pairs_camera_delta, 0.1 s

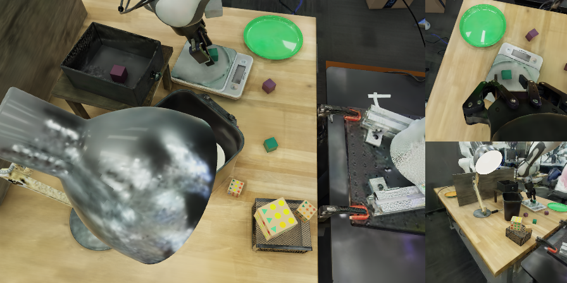R -9 -239 828, 42 36 83, 9 90 -43, 62. Camera 691, 2 -45 -90

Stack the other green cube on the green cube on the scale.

position x=+15 y=+10 z=-30 rotation rx=+2.0 ry=+4.1 rz=+12.9 grip=+1
